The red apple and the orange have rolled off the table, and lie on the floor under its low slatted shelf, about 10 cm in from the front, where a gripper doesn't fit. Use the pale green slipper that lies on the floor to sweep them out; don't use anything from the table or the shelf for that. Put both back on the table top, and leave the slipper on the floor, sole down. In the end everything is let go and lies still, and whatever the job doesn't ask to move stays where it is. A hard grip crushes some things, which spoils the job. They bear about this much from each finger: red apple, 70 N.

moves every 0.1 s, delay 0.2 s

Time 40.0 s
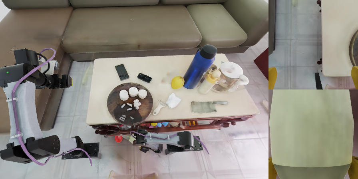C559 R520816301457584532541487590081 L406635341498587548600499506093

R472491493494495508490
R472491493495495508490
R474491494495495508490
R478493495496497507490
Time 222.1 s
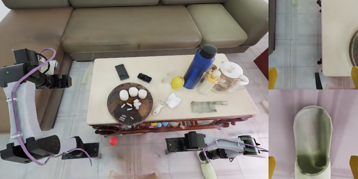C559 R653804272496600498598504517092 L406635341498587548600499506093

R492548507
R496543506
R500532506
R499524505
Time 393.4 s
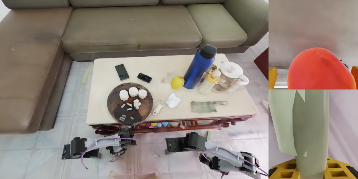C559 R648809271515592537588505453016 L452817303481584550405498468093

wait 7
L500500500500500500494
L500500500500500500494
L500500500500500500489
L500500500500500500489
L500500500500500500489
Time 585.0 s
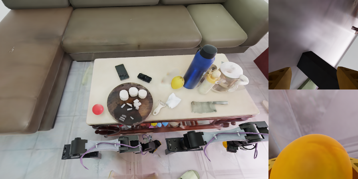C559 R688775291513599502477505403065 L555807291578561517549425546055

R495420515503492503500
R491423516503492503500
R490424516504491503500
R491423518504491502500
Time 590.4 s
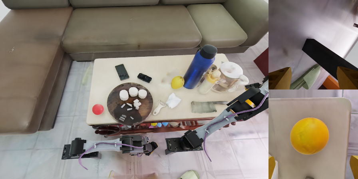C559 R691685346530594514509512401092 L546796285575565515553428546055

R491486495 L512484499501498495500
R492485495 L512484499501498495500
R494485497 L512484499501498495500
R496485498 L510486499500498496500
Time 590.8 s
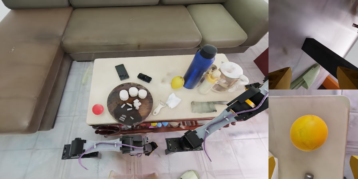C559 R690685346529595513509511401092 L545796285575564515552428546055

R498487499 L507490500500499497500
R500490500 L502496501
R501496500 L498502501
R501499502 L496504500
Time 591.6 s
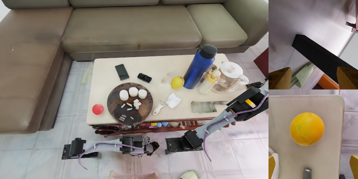C559 R689681344529595512509509401092 L549791285578560517548425546055

R501500502 L498503500
L498503500
L498503500
L498503500
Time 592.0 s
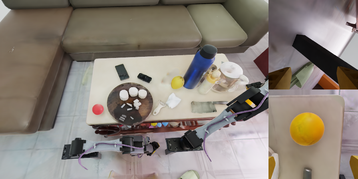C559 R689681344529595512509509401092 L549791285578561517548425546055

L498502500
L498503500
L498503500
L499502500
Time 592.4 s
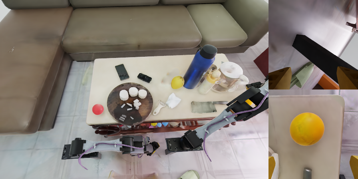C559 R689681344529595512509509401092 L549791285578561517548425546055

L499502500
L499502500
L499502500
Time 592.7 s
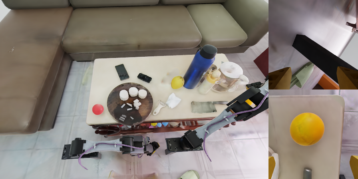C559 R689681344529595512509509401092 L549791285578561517548425546055

L499502500
L499502500
L499502500
L499502500
L499502500
L499502499
L499502499
L499502499
L499502500
done
